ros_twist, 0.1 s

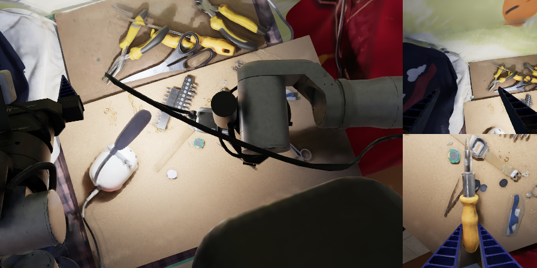R 264 -120 58, 1 0 -100, 88 -48 1, 27. L 442 211 237, 80 -15 -58, -18 -98 0, 103. Camera 160 29 1033, 14 -5 -99, -35 -94 0

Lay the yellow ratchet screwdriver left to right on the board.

right_twist: {linear: {x: -0.109, y: 0.058, z: 0.002}, angular: {x: -0.04, y: -0.01, z: 0.31}}
right_gripper: {position: 0.000}
left_twist: {linear: {x: 0.000, y: 0.000, z: 0.000}, angular: {x: 0.00, y: 0.00, z: 0.00}}
left_gripper: {position: 0.103}
